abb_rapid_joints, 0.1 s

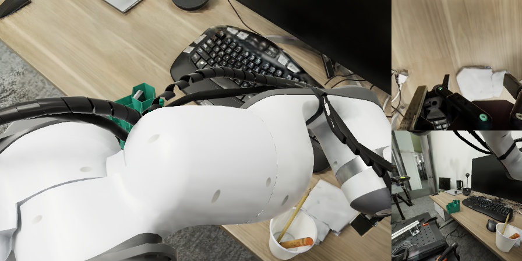R joints -23 52 -4 -72 6 131 -113, 707 -335 111, 12 -2 -99, -99 12 -12, 88. Camera 257 -294 873, 37 37 -85, 71 -70 0
MoveAbsJ [-23.5,52.4,-3.5,-71.9,6.1,131.2,-112.6], vmax, fine, tool0;
g_MoveTo 87.7;

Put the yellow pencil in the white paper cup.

Stop;
